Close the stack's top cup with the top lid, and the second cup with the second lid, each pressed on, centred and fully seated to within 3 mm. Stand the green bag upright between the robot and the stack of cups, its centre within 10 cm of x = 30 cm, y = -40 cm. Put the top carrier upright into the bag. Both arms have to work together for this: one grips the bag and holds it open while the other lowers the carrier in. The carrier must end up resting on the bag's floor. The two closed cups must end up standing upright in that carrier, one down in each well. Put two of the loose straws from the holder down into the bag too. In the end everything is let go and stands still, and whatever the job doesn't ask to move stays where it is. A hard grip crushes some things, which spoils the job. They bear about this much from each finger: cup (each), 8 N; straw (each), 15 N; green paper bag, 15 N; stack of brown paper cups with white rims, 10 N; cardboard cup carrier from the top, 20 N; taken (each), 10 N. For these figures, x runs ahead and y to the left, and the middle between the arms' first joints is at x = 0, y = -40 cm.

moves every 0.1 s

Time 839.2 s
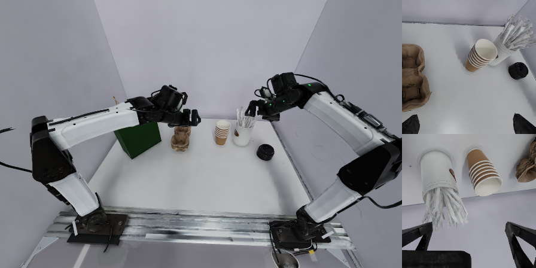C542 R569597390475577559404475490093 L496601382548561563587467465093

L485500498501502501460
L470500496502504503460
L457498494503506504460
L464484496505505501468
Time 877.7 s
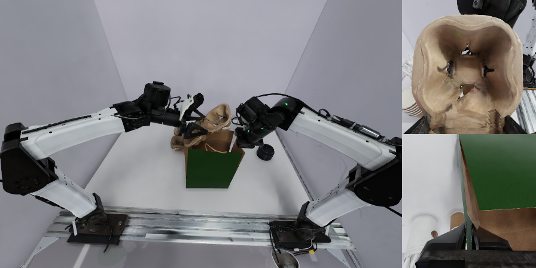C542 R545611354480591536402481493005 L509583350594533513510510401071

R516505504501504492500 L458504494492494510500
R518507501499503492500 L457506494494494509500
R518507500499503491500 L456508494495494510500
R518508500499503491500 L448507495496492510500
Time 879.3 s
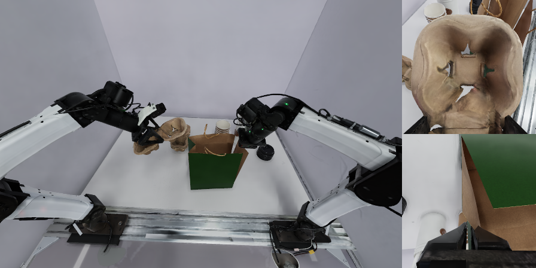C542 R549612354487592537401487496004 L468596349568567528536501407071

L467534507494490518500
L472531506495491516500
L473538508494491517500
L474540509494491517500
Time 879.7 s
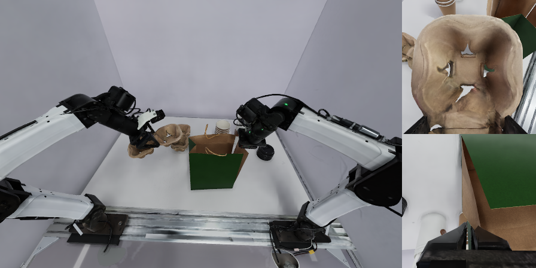C542 R549612354487592537401488496004 L462605351556578529543502410071

L477536510495492515500
L480541511495493515500
L483542511496494514500
L486543512496494513500
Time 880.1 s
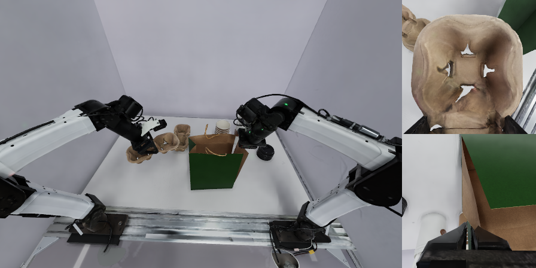C542 R549612354487592537401488496004 L458616352545586526548502412071

L492544513497495511500
L497543514498496510500
L501544514499497509500
L501529512500497506500
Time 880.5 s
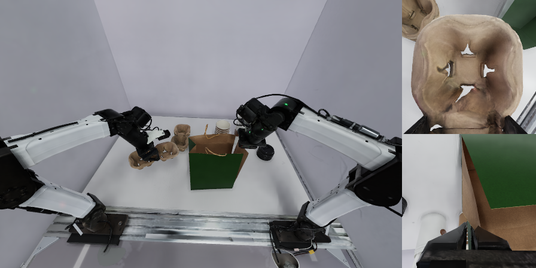C542 R549612354487592537401488496004 L456633354533592521549502413071

L502529510500498506500
L502531509500497506500
L502541507498498508500
L501536505497498508500
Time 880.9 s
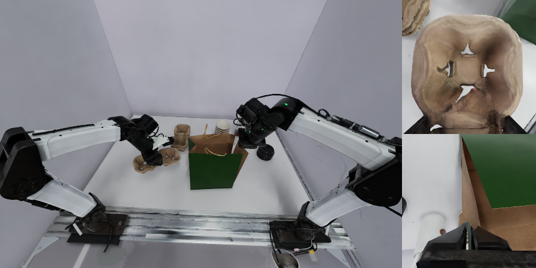C542 R549612354487592537401487496004 L458644355527595517549502413071

L498535504496498509500
L497531503496498509500
L495534500495498509500
L494534498494498510500
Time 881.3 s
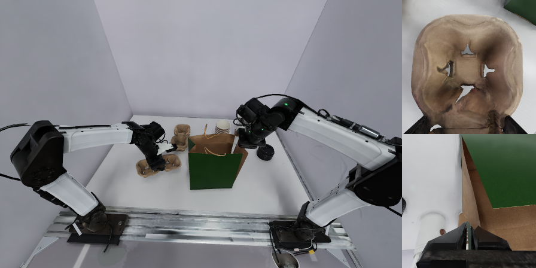C542 R549612354486592537401487496004 L458654355519597512549501413071

L491526495494498510500
L490518494495498510500
L489513493495499509500
L489509494496499508500
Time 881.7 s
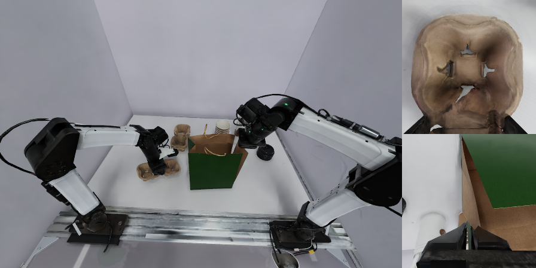C542 R549612354486592537401487496004 L457660353514599507549500413071

L488508494495498508500
L488510493494498509500
L488509493494499510500
L490508494495499509500
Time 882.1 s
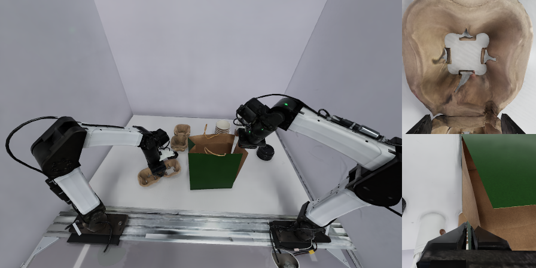C542 R549612354486592537401487496004 L456663352509599504549499413069

L492506496495499508500
L500500500500500500500
L500500500500500500500
L500497501
